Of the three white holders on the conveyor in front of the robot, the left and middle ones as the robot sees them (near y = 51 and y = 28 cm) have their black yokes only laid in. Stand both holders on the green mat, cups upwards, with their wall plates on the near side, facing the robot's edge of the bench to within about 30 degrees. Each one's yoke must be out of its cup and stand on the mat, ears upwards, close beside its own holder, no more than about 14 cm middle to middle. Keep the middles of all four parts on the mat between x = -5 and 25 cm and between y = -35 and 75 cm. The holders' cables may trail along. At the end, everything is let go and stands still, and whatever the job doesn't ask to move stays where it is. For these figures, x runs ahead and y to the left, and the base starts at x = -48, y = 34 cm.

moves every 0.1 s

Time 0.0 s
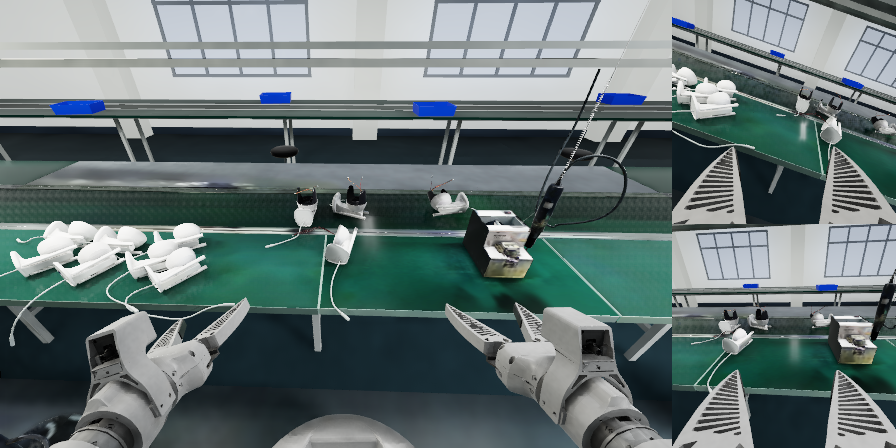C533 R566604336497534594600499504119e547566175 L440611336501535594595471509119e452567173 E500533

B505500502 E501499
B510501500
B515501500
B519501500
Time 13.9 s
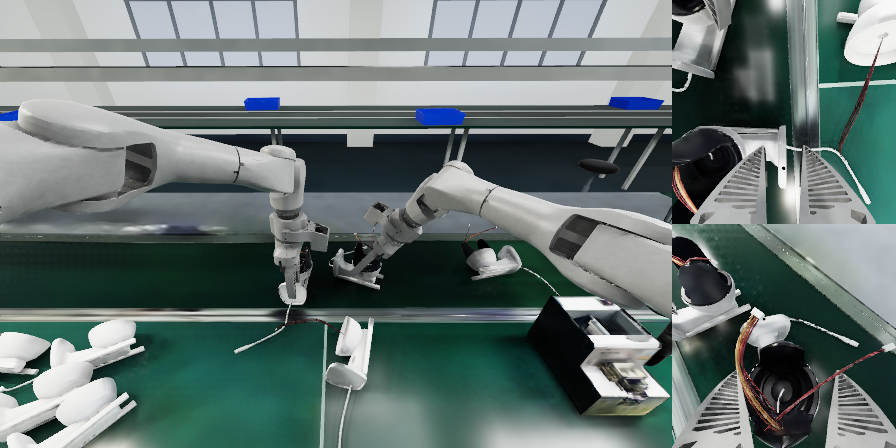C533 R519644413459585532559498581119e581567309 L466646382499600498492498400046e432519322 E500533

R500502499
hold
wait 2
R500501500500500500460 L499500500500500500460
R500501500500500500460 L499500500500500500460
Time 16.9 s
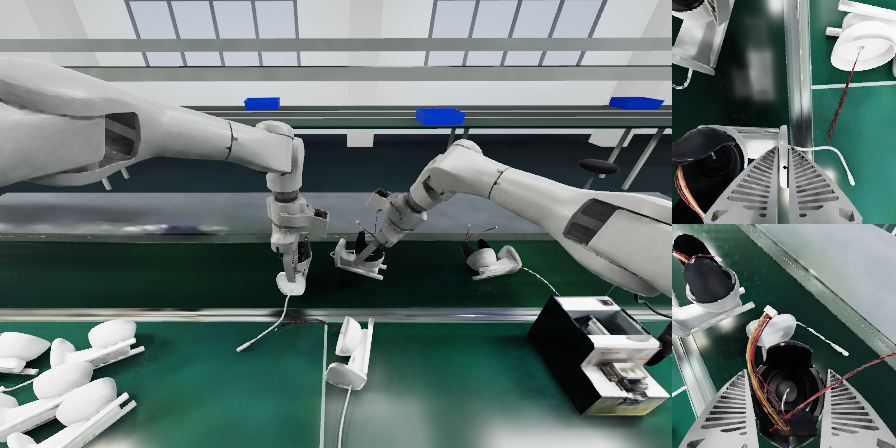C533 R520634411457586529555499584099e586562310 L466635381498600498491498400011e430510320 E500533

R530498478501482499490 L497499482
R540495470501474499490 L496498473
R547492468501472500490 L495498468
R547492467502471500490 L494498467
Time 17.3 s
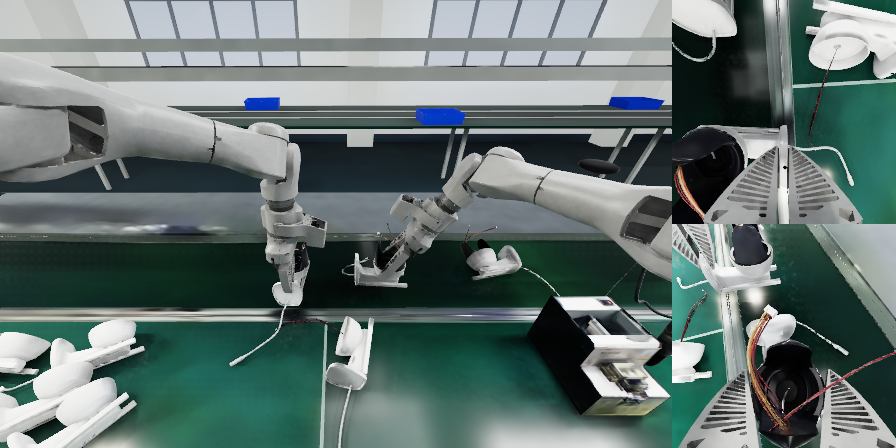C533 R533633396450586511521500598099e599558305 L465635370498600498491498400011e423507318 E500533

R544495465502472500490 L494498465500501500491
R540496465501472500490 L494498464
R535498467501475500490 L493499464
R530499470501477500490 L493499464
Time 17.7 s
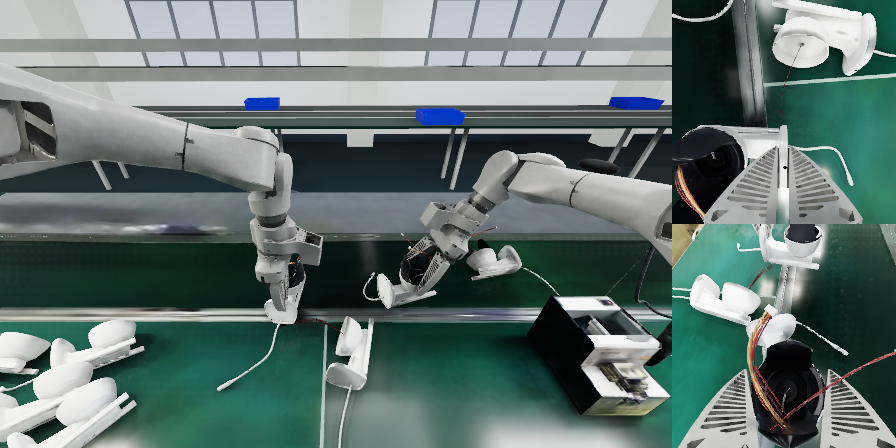C533 R548633379449585490482500598099e604555302 L463635356498600498490498401011e414506313 E500533

R525498474501480500490 L493499464
R522486486504481500490 L493500464
R517486486504481501490 L492501464499501500491
R516489484503481501490 L492501463
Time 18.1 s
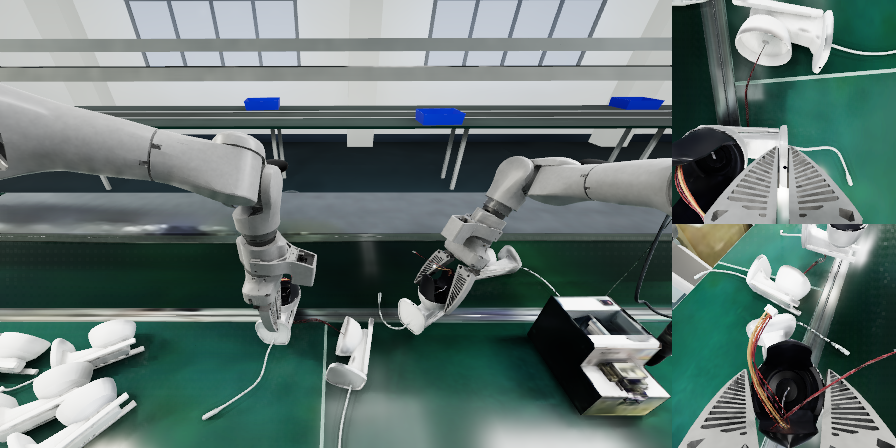C533 R557634366453585476457501590099e606544304 L461635341499600498489498401011e407506309 E500533

R516490477503478500490 L492502463
R515491471503474500490 L492502464
R510496457502469501490 L491505461500501500491e486499488
R506500448502465501490 L490508460e487499488
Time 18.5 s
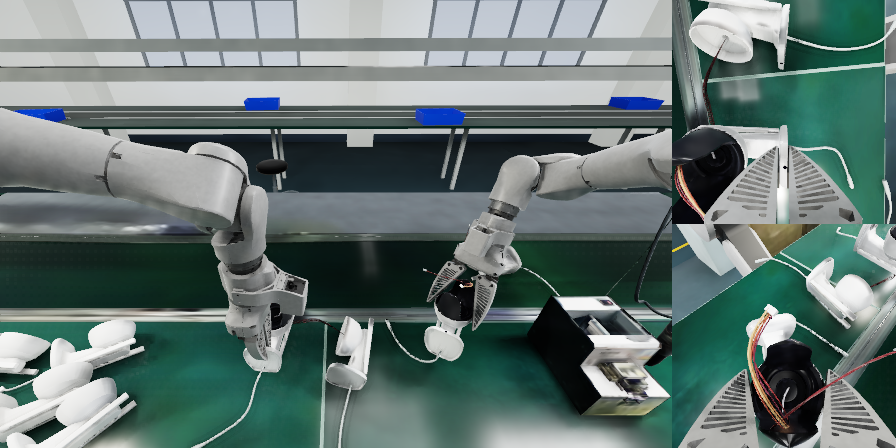C533 R563633350465586462426500567099e605535307 L458636326499600498488498401011e401508305 E500533

R503508436500464501490 L493511476
R503513431500463501490 L496516489
R500516458500478502490e498490502 L497518492
R497519485499493502490e493504505 L498517494e506501505
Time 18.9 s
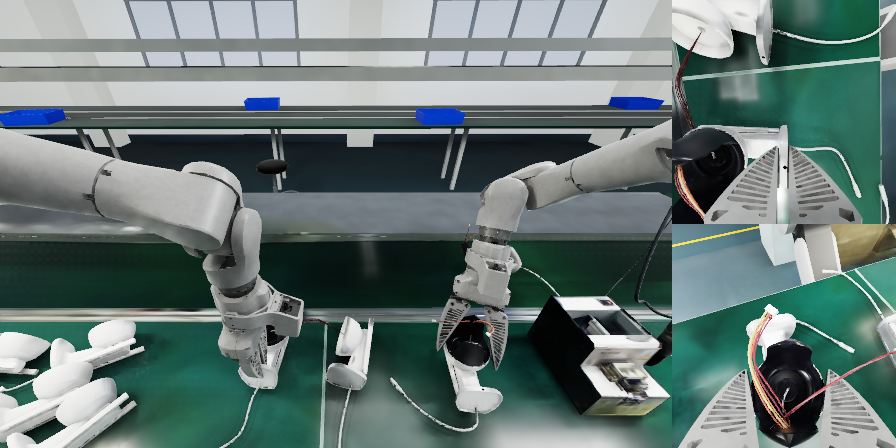C533 R564639329481586452406498535099e605530307 L456642321499600498488498401011e400510305 E500533

R501517498 L499512498e507495505
R501514496 L501504502
R501507497 L501501502
R501503497
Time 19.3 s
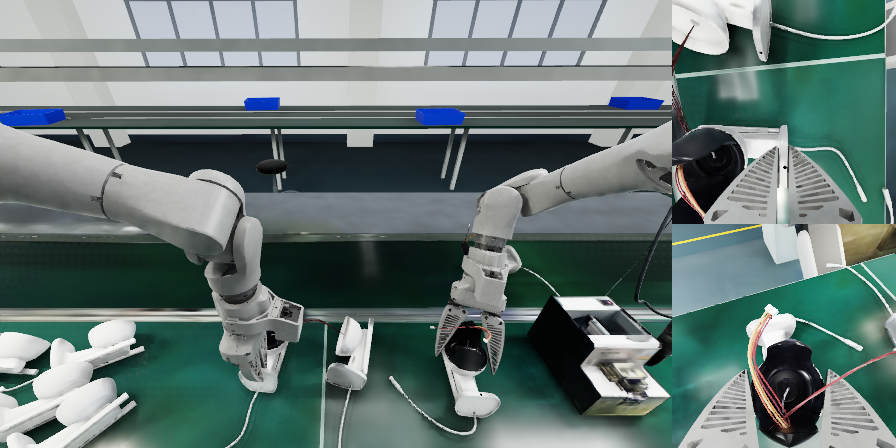C533 R564643329481585451406499534099e604533308 L456644322499600499488498401011e401509306 E500533

R500501498
R500501498
R500501498
R501501497
R501501498
hold
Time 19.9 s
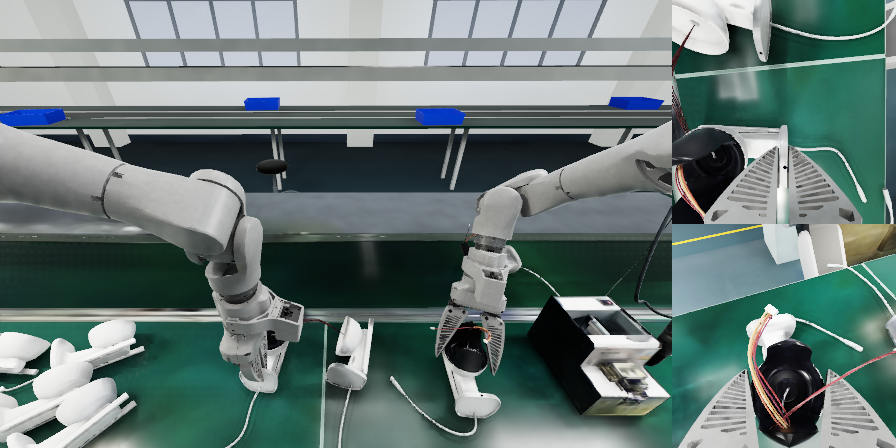C533 R564643328482585451406499533099e603533308 L456644322499600498488498401011e401509306 E500533

hold
hold
hold
R500500500500500500522 L500500500500500500537
R500500500500500500522 L500500500500500500537
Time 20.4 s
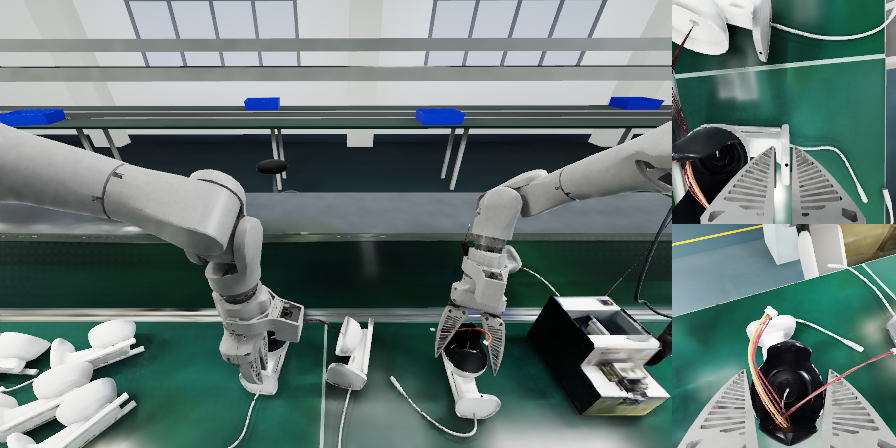C533 R564643328482585451406499533109e603533308 L456644322499600498488498401031e402509306 E500533

R500500500500500500518 L500499499500500500527
L500499499500500500505e506487501
R501494503 L500495500e507482500
R502488506 L502487507
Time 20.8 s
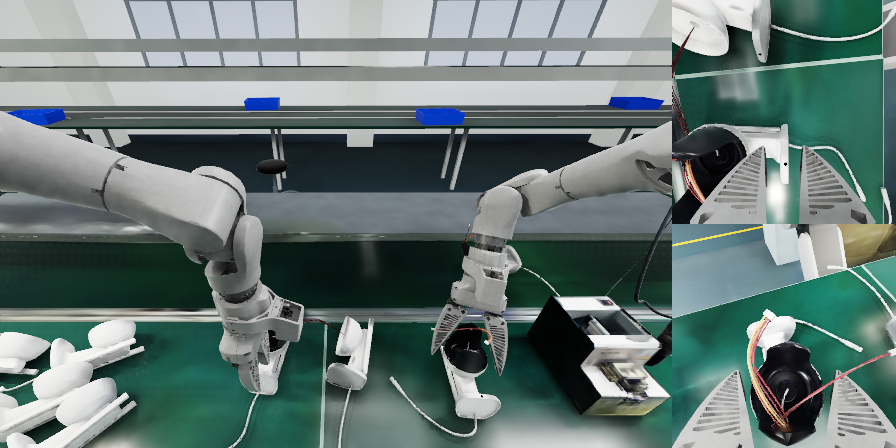C533 R564642328481585451406498533118e604531308 L457643322499600499488498401046e403505306 E500533

R504473513502505498500 L500476501500502500500
R506461519503509495500 L499465498500504501500
R503458519505517491500e512445487 L498458506503510502500
R501462514506523489500e515437478 L497456509504516503500e509451479
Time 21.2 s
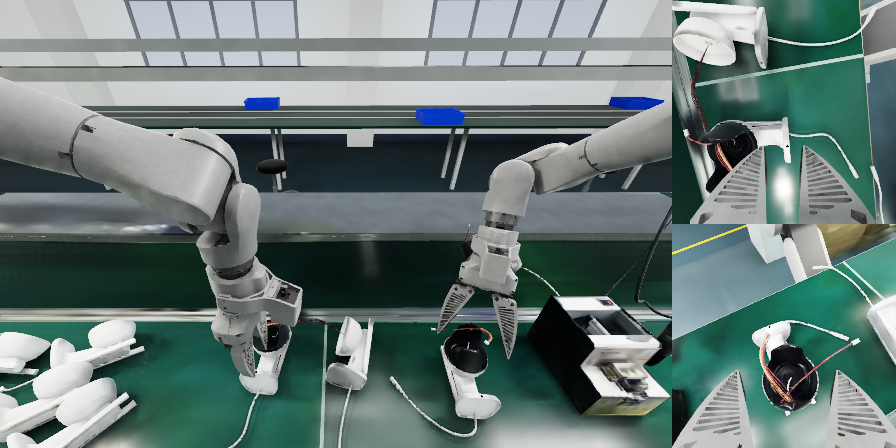C533 R566630332482588456413506549118e607518305 L456630322497600499477499403046e403494301 E500533

R496466511508525488500 L497466511505522504500e512453480
R495473507508525488500 L496474516507527504500
R496478504508525488500e514463469 L496484511505528505500
R498481503508525487500e513473470 L498489511505528505500
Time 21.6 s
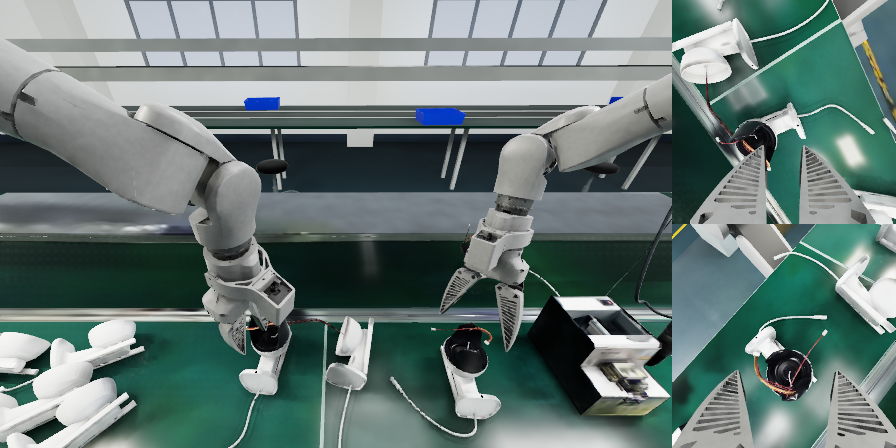C533 R564621334485595471437513577118e612499294 L454621330492599510443504418046e407480295 E500533

R498483501508527487500 L498493510505528505500
R498485501507528487500 L499493508505528505500
R501486500507528485500e498483491 L501493507505527505500
R503488499507527484500e495490498 L502494507505527505500e507486490
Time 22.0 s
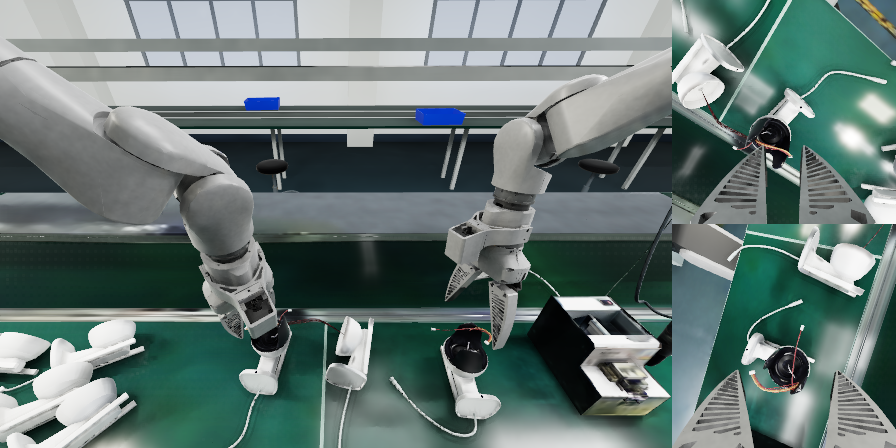C533 R561616335494599485474513596118e611490289 L455618336491597523415504448046e411473291 E500533

R503490496507529485500 L503494507504527505500e506488490
R506492495507529484500 L503494505504527506500
R508493496506526485500 L504494506504526505500
R510495494504523486500 L504495505504524505500
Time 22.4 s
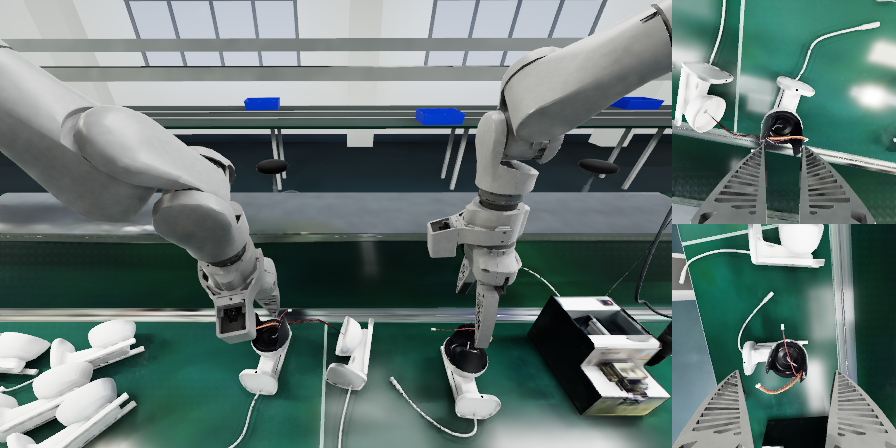C533 R561613336508600495515504599118e605487294 L458615340495594533401500486046e414469288 E500533

R508497495502517490500 L502496504503517504500
R508499496501510493500 L501498501501511502500e497498495
R504500497500505496500 L499500498500505501500e493502497
R503500498e494496502 L497501497
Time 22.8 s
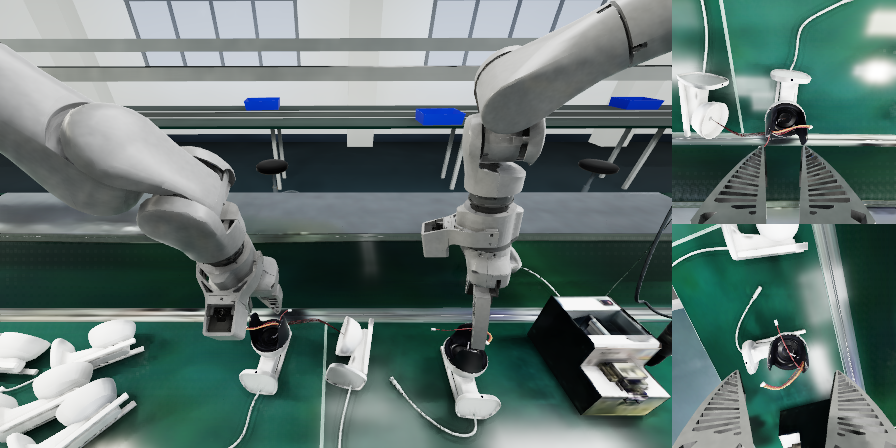C533 R562613335515599495528501596118e601488298 L460614342497593536400497500046e414467286 E500533

R503499499 L497502496
L498502496
L498502496
L497502497
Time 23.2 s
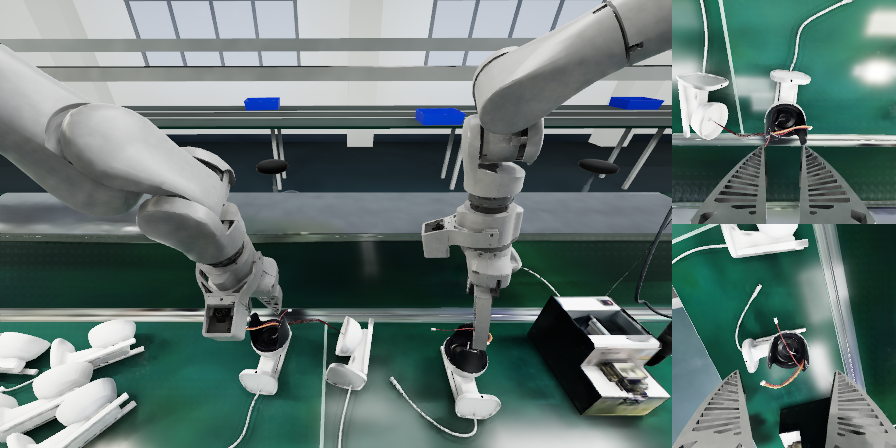C533 R563613335516599495528501596118e600487299 L460614342497593536400497500046e414467286 E500533

L498501497
hold
hold
hold
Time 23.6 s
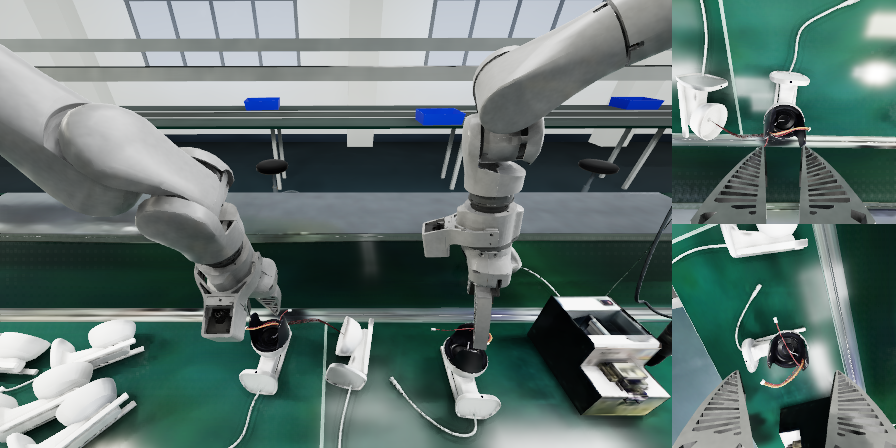C533 R563612335516599495528501596118e600487299 L459614342497593536400497500046e414467286 E500533

hold
hold
R500505502500500500496 L499505500499500500540
R500510504500501499500 L499510501499500499540
R501522504 L498519505500500499540
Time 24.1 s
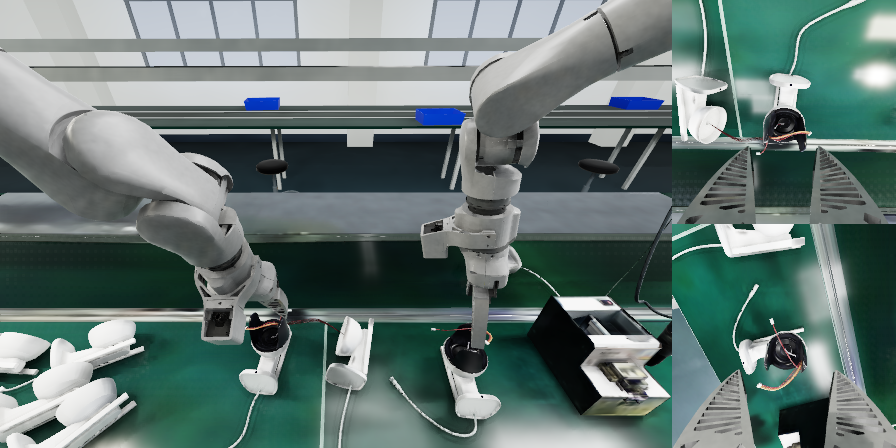C533 R563615337517598495529500596115e599488300 L459617342498594535400498500089e414469289 E500533

R503531503500501499500e491511513 L499526510500500499532
R504537499e494514512 L499531512500500500520e498527527
R504537499 L499533513500500500507e497531528
R505533495 L499531510
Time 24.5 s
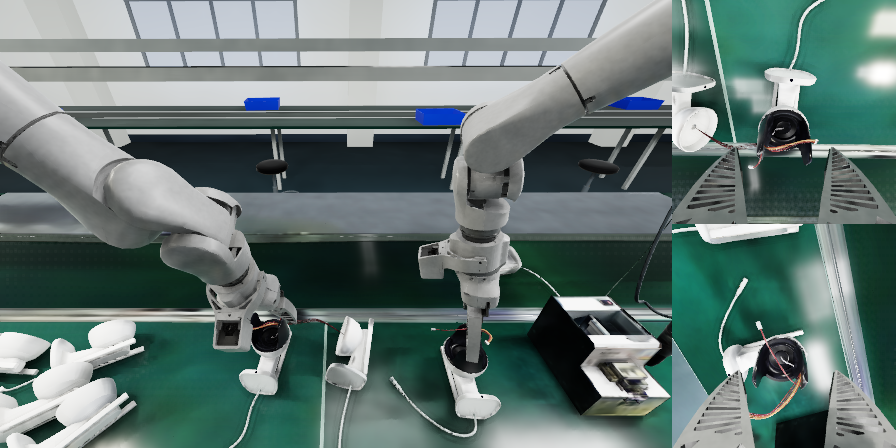C533 R565628337518598495530499595115e597494304 L459629346498594535400498500114e414478298 E500533

R504527495 L500527510
R502517498 L501518508
R501510499 L501511506e495515507
R501505500 L501504505e493510503
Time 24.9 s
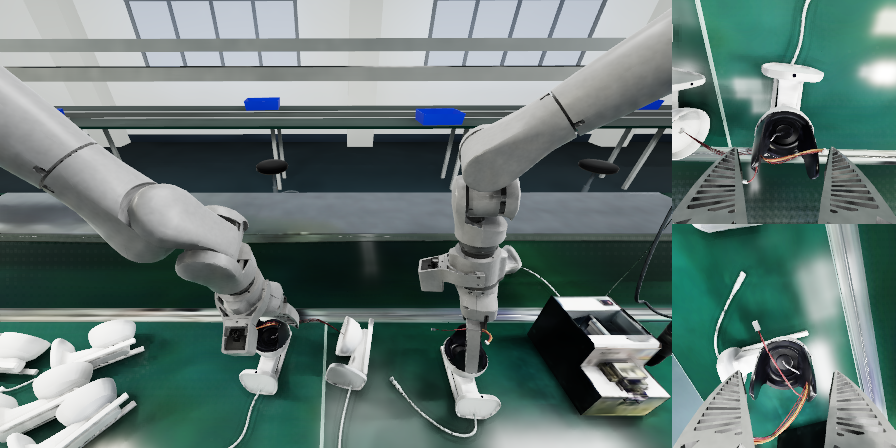C533 R566634336517598494530500595115e598497306 L459635349499594535400499500114e415484303 E500533

R501502500 L499502501
hold
hold
hold
hold
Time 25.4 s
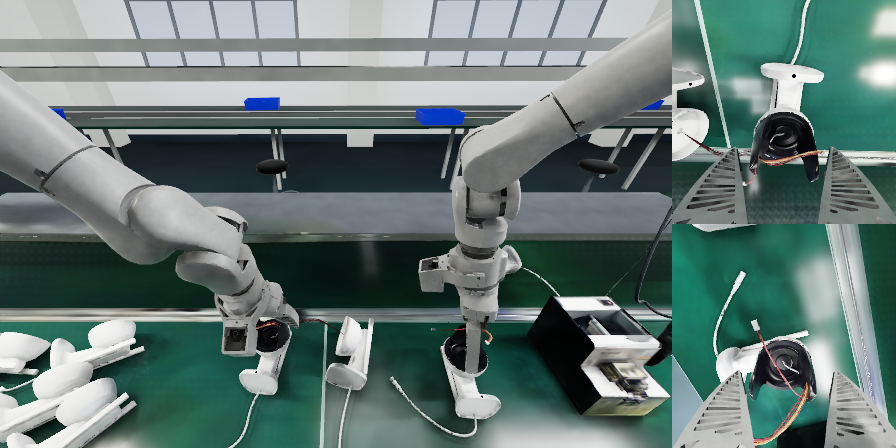C533 R566635336517598494530500595115e598498306 L459636349499594535400499500114e414485303 E500533

hold
hold
hold
R500501500500500500460 L500500500500500500460
R500500500500500500460 L500500500500500500460
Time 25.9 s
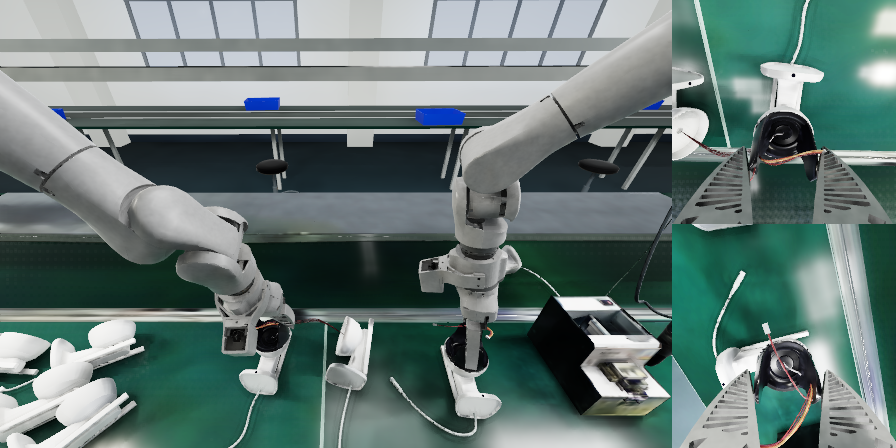C533 R566635336517598494530500595093e598498306 L459635349499594535400498500093e414485303 E500533

R500500500500500500471 L500500500500500500472
R500500501500500500474 L500500500500500500475
R500500501500500500474 L500500500500500500475
R500500500500500500474 L500500500500500500475
R500496500 L500497500
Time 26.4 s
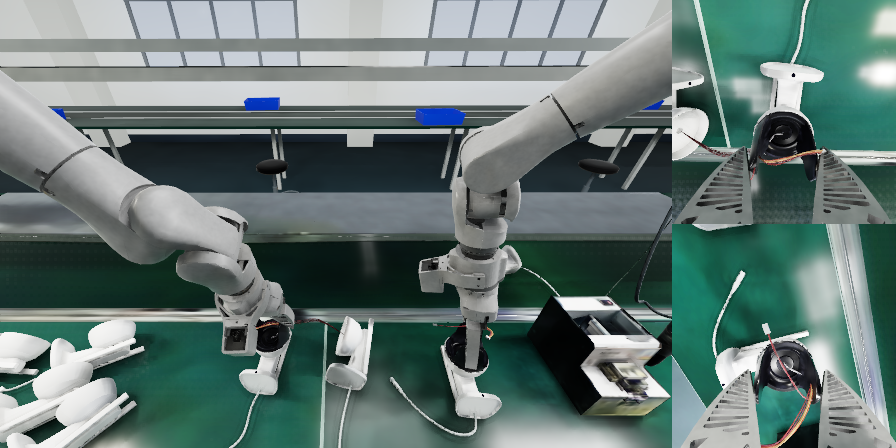C533 R566635336517598494530500595092e598497306 L459635349499594535400498500092e414485303 E500533

R500493500 L500493500
R500483501 L500483500
R501475500 L501476499e486489482
R502476501 L501477501e484492483
